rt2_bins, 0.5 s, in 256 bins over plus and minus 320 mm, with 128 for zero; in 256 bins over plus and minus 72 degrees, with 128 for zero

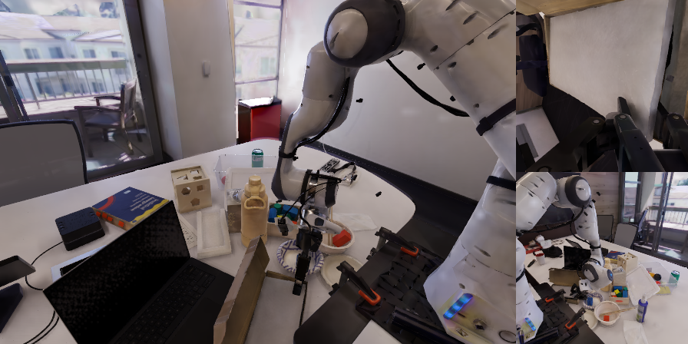R 301 140 52, -36 68 -64, 33 -55 -77, 25. Camera 45 526 662, 65 -59 -48, -66 -75 2

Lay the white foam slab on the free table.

0 128 128 136 137 134 128 254
